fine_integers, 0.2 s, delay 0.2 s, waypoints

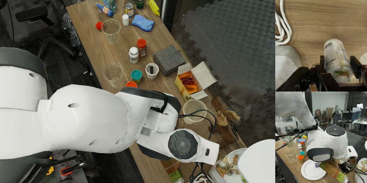R 620 -218 97, 33 1 -95, 0 100 1, 43. Camera 364 -270 948, 18 38 -91, 90 -43 0
61956,-21785,9694,-27,28102,152,4254

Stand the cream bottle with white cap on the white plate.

57748,-14665,9986,-23,28133,91,282
